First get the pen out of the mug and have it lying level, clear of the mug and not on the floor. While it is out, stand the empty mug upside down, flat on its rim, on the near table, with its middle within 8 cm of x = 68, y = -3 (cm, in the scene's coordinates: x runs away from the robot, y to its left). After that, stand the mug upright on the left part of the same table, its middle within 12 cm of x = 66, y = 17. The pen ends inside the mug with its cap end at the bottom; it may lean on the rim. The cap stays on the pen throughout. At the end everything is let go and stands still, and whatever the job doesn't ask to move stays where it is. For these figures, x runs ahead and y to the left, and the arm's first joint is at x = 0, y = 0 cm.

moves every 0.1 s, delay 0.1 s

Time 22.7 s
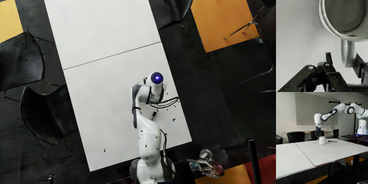C585 R516872287491599491447503585036e515766179

R501514515504500498500
R501511516505500498500
R501509516505500498500
R501508515504501499464
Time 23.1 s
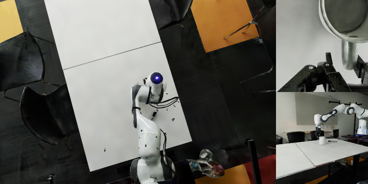C585 R516874288491599492447502585036e515768179

R501508514504500499464
R501507513504500499467
R500505511503500499477
R499501507502500499487
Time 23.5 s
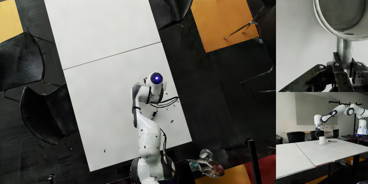C585 R517876290492600494447501585014e515770180

R499500505501500499487
R499500502501500500487
hold
hold
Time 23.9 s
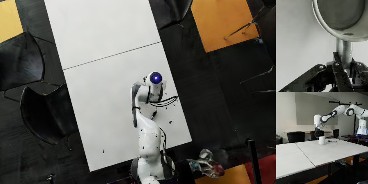C585 R516876291493600495447500585014e515772180

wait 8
R499500498
R499500498
R498493497502500496490
R497485496504500493490
R494476492507501487490
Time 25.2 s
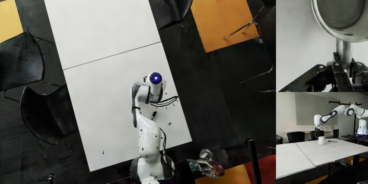C585 R516876293494600499447498585014e513769179

R491466487508501482490
R489460481509503479490
R488457476509504478490
R489458473509505479490
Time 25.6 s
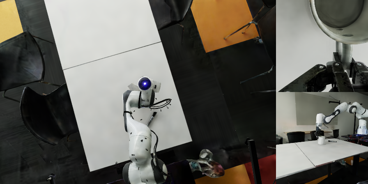C585 R513870293513599510448498585014e501760175

R490459471509506479490
R491461472509506479490
R490462474510506479490
R488462476510506479490
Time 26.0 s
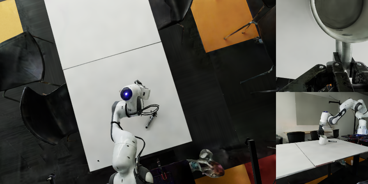C585 R508863287535592519452500588014e485753166

R486461479510506479490
R494458481510505479490
R503457484510505478490
R523461486509505480490
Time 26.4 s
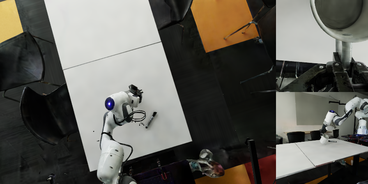C585 R503855281553581526457499590014e472752157

R539466488507505481490
R545470491505504484490
R549475493505503486490
R548477495505502487490
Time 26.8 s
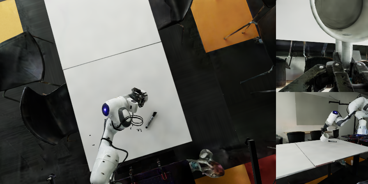C585 R515850276566570527461500592014e466753152

R548479494505501487490
R532481497504501490490
R525482495505501488490
R520482493506502485490
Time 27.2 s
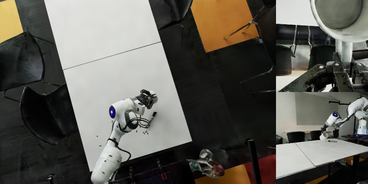C585 R528849274572563528464500593014e464756150

R504483491507502481490
R489486491507502479490
R475489492507503478490
R469491493507504477490
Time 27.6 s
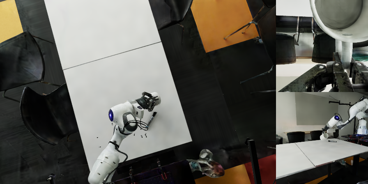C585 R528850269581552529466500594014e458763146

R468491497507503478490
R469491501507503479490
R473489503506502480490
R475488504506502481490
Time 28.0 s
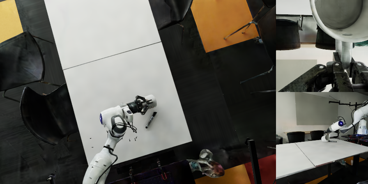C585 R519854265588537529468500595014e453774140

R476486504506501482490e500524500
R476486503506501483490e502519502
R476488502505501484490
R476488501504502486490
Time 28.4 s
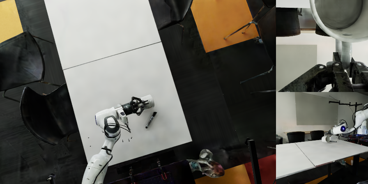C585 R513855264592524531468500595014e452782138

R476489500504502487490
R478489500504501488490e505506508
R481489501504501489490e506500510
R484489501503501491490
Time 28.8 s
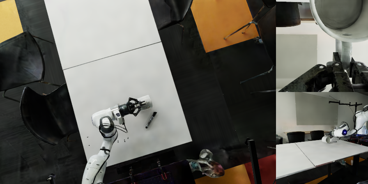C585 R508855263594514532468501595014e452786138

R485489502503502493490
R486489502502502494490
R485489502503502494490e508496514
R485489501503502493490e508496515
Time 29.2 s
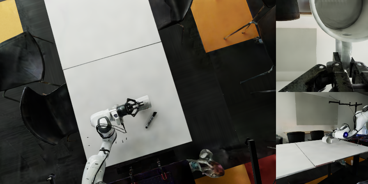C585 R506856263594509532468501595014e453787139

R487489502503502494490
R490488502502503497490
R491487503501503498490
R492487503501503499490
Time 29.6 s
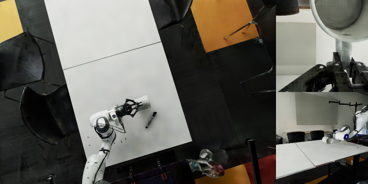C585 R505856262594505532468501595014e454787140

R492487503501502499515
R492487502501502499515
R494487501501502499515
R497492499501503500506
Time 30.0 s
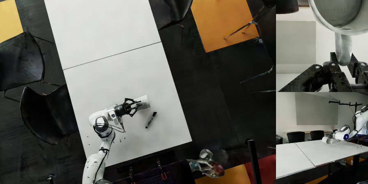C585 R503854264595503532468500595029e454787141

R499498498
R501502497
R502504498e501498502
R501504498
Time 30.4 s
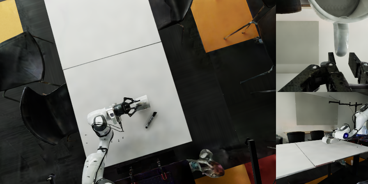C585 R503853263595504530470500595029e455785143

R501503498
hold
hold
hold
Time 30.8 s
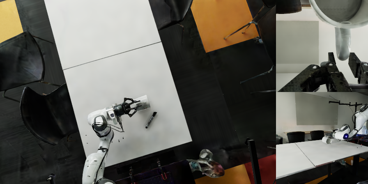C585 R503853263595504530470500595029e455784143

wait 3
R500501500499499503500
R500504500498499506500
R501508500496499511500
R502513500495499515500
R503516499493500519500e504462506
R504518498492500522500e506457508
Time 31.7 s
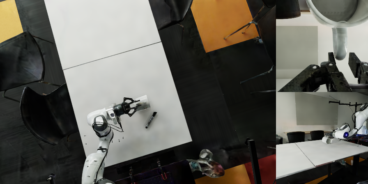C585 R502855264594512531469499595029e456780144

R504517497491500525500
R503515496490500526500
R502513494489500527500
R501513492488500528500
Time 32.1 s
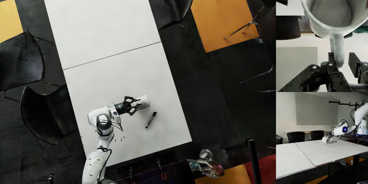C585 R503858265589534530469498595029e458768147

R501512491488500529500
R501512490489500529500
R501511490489500529500
R501510490489500528500
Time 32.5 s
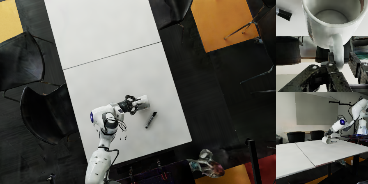C585 R503859266578557526470499595029e464755150

R500510490489499528500
R500509490490499528500
R500509490490499528500
R500508490490499528500
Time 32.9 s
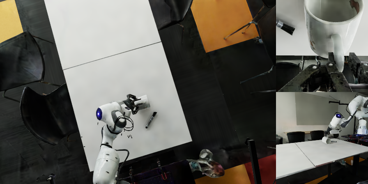C585 R503861265561577519470499596029e474744155

R500507490491499528500
R500507490491499527500
R500507490491498527500
R500508490492498526500
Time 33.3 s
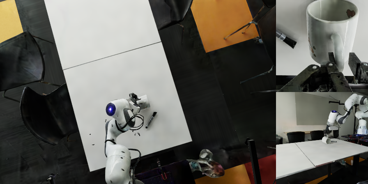C585 R502860265539591512470500596029e487736159

R501508490492499526500
R502509490492499526500
R502509490492499526500
R503509489492500525500
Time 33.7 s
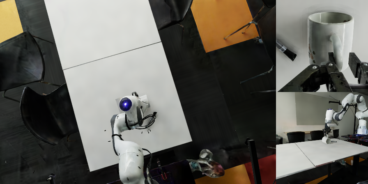C585 R501859265514599505469500595029e500731162

R503509489491500525500
R502509489490500525500
R501509490490500525500
R500509492490500525500
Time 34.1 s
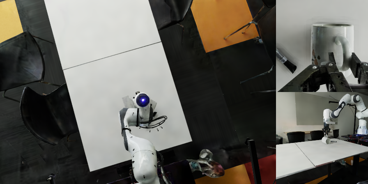C585 R501858264490599498469499595029e511730164

R500510493490500525500
R500512494491501525500
R500516496491501525500
R499520497490501526500
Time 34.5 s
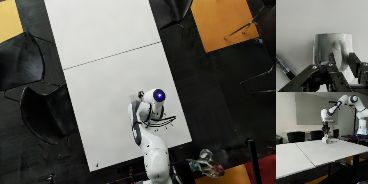C585 R501853263467594490469499595029e521731166

R499522499490501526500
R499523501491501526500
R499524502492501523500
R498524502493502521500
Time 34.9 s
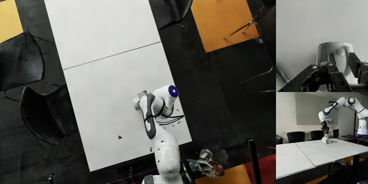C585 R501852262447583482468499595029e530737169

R497524502494502515500
R496524502496502510500
R495524501497502506500
R495523499497502504500
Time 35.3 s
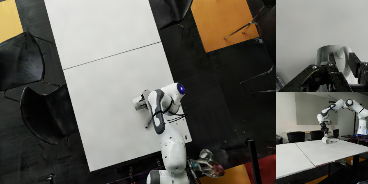C585 R502853263439576480468499595029e534742171

R496522498497502503500
R498523497497502503500
R500522497498502502500
R502520496
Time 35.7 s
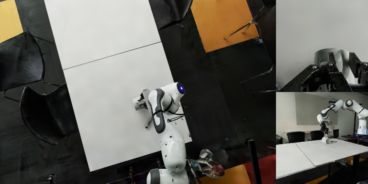C585 R500853264436574481469498595029e534743172

R503520495
R503520494
R503520494
R504517492
R504514491
R505510488
R505505485
R506502483
R506499482
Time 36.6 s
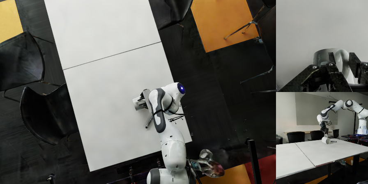C585 R500853263435574481469498595029e534744172

R505499483
R505499484
R504499487498500499511
R504500489498500499511
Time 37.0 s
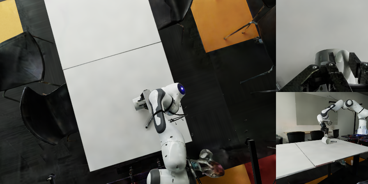C585 R500853263436574480469499595031e534743172

R503500491499501499522
R503501494499501499513
R503504496499501499517
R502508498499501499507
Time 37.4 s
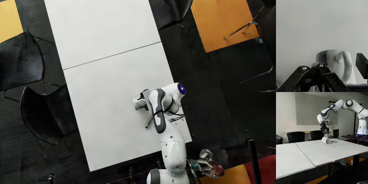C585 R500852262436574480469499595053e534743172

R502511498499501499496
R501514498499501499493
R501517499499501499495
R501518499
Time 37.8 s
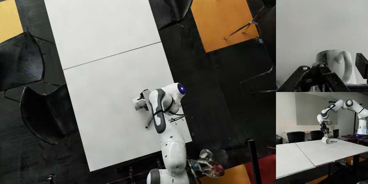C585 R500853262435574479469499595051e534743172

R501518500499501499487
R500518501500501499487
R500516501500501499487
R500514501
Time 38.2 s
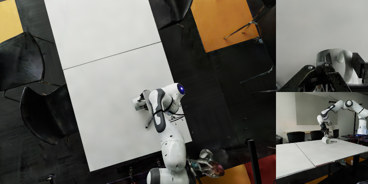C585 R500855262435573479469500595037e535744173

R501512501
R501511501
R502510501
R502510501
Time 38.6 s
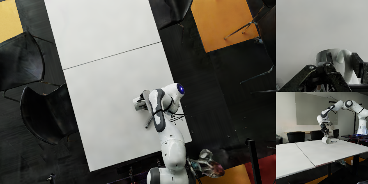C585 R499856262435573479469500595035e534745173

R502508502
R501505502
R501502501
hold
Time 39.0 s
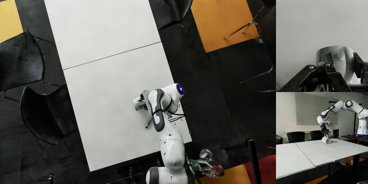C585 R500859262436574479470500595035e534746173

hold
hold
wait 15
R500499500500500500465
R500499500500500500465
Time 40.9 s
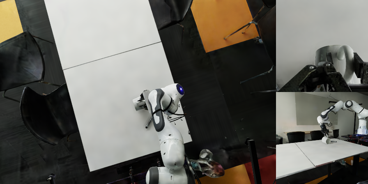C585 R500859262436574480470500595032e534746173

R500499499500500500469
R500499499500500500479
R500499499500500500487
R500499499500500500487
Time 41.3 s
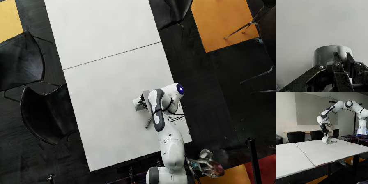C585 R500859262436574480470500595014e533746173

R500499499500500500487
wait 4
R495496498501500495490
R491493496503500491490
R484491494505500484490
R478489491506499478490
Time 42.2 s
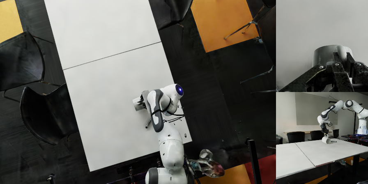C585 R498858263439577483470498595014e530742172

R475490487506499474490
R474491485506500473490
R475493484506501473490
R478496485506501473490
